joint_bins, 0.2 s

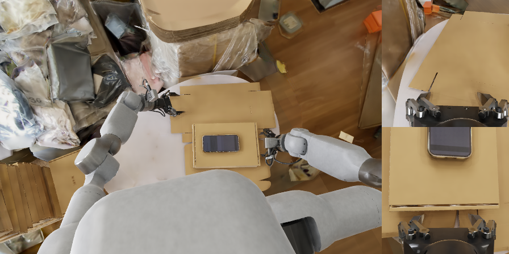R joints -61 10 -27 95 7 -10 -20, 254 -418 42, 20 14 -97, 97 -18 17, 87. L joints 16 -92 33 -15 -13 -14 49, 543 -101 12, 7 -75 -66, -99 -10 1, 88. Camera 103 -52 1196, 25 -6 -97, -21 -98 0

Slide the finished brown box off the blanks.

131 134 128 133 125 117 126 255 128 128 129 128 127 128 128 255
